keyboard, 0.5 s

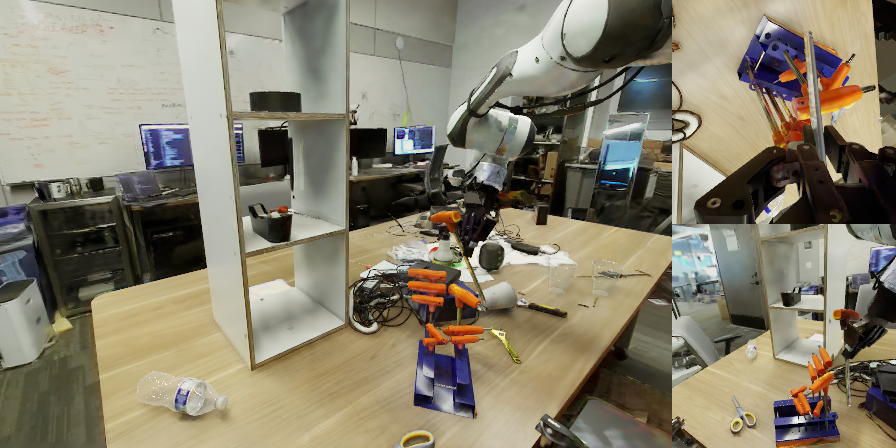R 315 298 744, -29 88 -37, 23 -32 -92, 11. Camera 587, 0 29 96, 100 1 0

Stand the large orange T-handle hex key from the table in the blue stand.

> d2 f37 w6 k4 e6 j9 x11
